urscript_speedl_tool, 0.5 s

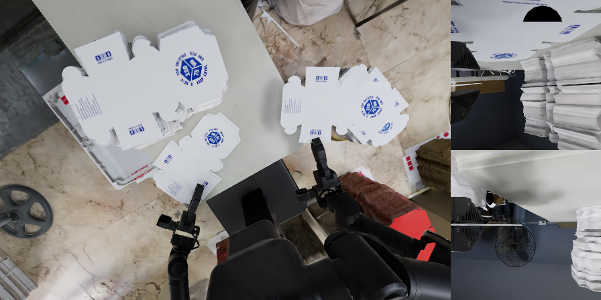R 330 719 -146, -33 3 94, -1 -100 3, 2. L -100 713 -330, 36 6 93, 10 -99 3, 28. Camera 781, 0 97 -24, 100 0 0

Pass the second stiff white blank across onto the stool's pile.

speedl(in_tool([-0.098, -0.022, 0.018, 0.03, -0.30, 0.00]), a=5) # right
rq_move(255) # right
speedl(in_tool([0.021, -0.012, -0.065, 0.06, 0.09, 0.09]), a=5) # left
rq_move(184) # left
